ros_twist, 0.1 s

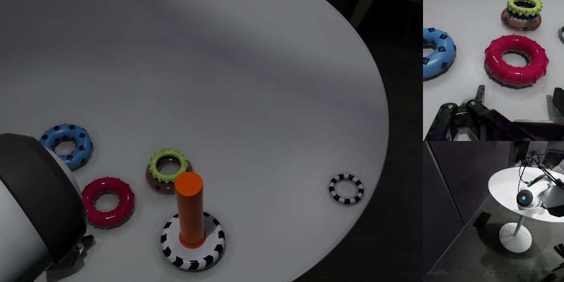R 563 29 13, 27 -79 -55, -94 -34 2, 88. Camera 11 -14 950, 55 -19 -81, -33 -94 0

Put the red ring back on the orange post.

twist: {linear: {x: -0.001, y: 0.002, z: -0.003}, angular: {x: 0.00, y: 0.00, z: 0.00}}
gripper: {position: 0.088}
